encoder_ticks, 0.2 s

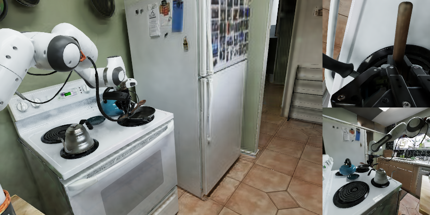R joints 3 46 13 -81 -14 135 11, 749 171 92, 14 2 -99, -15 99 0, 16. Camera -78 -605 555, 78 51 -37, 52 -85 -8
2080,2570,2200,1130,1893,3588,2175,16

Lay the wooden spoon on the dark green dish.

2080,2567,2201,1130,1894,3585,2176,0
